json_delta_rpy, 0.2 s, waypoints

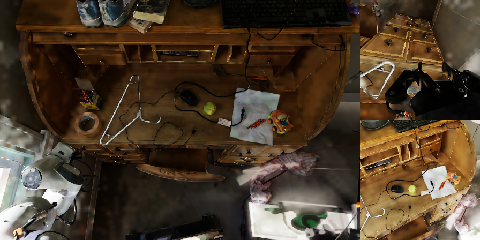R 557 333 215, 42 -1 -91, 1 100 0, 56. Camera 255 -106 1222, 34 -7 -94, -20 -98 0

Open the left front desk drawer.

{"arm": {"position": {"x": 8.8, "y": 16.2, "z": -72.2}, "rotation": {"roll": -0.1, "pitch": -4.5, "yaw": -1.5}, "grip": 0.69}}
